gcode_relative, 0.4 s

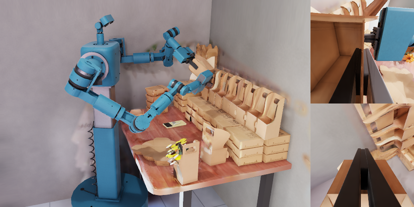R 674 27 419, 54 84 4, -42 31 -85, 0. L 585 61 474, 67 -48 -57, -58 -82 0, 2. Camera 512 -1778 896, -9 93 -34, 99 10 0

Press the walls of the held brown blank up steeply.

T1 G91 G1 X-13.8 Y-19.9 Z-1.9
T2 G91 G1 X0.0 Y0.0 Z0.0 A0.0 B0.0 C0.0 S0.0
